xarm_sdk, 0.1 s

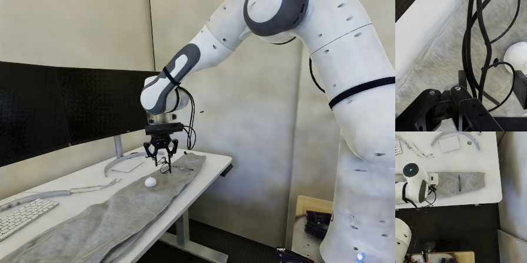R 632 -68 144, -2 -1 -100, 69 72 -2, 50. Camera 132 516 447, 48 -85 -23, -87 -48 -3
arm.set_servo_cartesian([632.4, -67.6, 143.5, -178.9, -0.4, 136.0])
arm.set_gripper_position(485)

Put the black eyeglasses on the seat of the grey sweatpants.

arm.set_servo_cartesian([645.9, 15.6, 146.3, -179.6, -0.3, 149.6])
arm.set_gripper_position(94)
